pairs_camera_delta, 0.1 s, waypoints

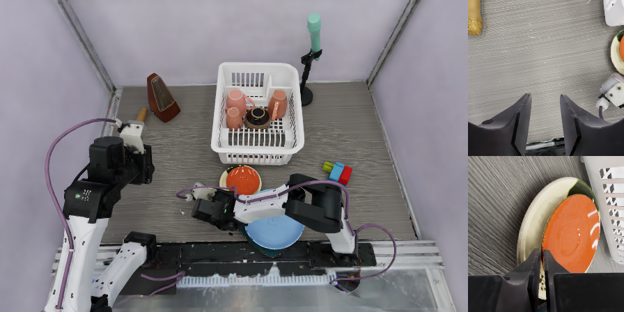R -11 132 996, -9 -36 93, 44 -85 -29, 5. L -245 28 789, 13 -34 93, 99 12 -9, 33. Camera 958, -2 -50 -87

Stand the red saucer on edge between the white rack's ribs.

R: position x=+4 y=+4 z=+4 rotation rx=-0.6 ry=-0.3 rz=+0.0 grip=-5 | L: position x=-1 y=+1 z=+0 rotation rx=+0.3 ry=+0.3 rz=+0.2 grip=-1
